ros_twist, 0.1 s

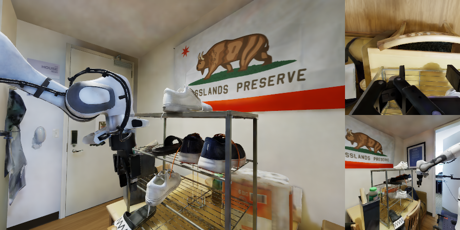R 439 -98 391, 7 -15 -99, -2 99 -15, 65. Camera 257 -506 601, 66 75 3, 75 -66 2

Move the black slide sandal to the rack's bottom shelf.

twist: {linear: {x: 0.176, y: 0.011, z: 0.032}, angular: {x: 0.87, y: -0.45, z: -0.13}}
gripper: {position: 0.040}
